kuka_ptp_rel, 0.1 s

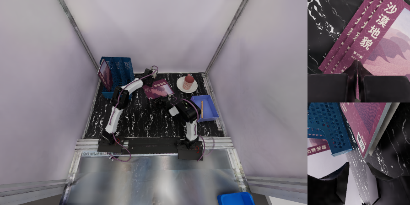R joints 35 114 41 48 -4 87, 357 9 52, 70 58 -42, -31 -28 -91, 32. L joints -28 137 115 -24 0 0, 538 21 75, 61 -33 -71, -48 -88 0, 0. Camera -189 -31 975, 50 2 -86, 5 -100 1

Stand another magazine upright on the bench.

R: PTP_REL {A1 0.00, A2 -0.04, A3 0.02, A4 -0.13, A5 0.00, A6 0.01}
R: GRIP(32.6)
L: PTP_REL {A1 0.02, A2 -0.13, A3 -0.27, A4 0.11, A5 0.01, A6 0.01}
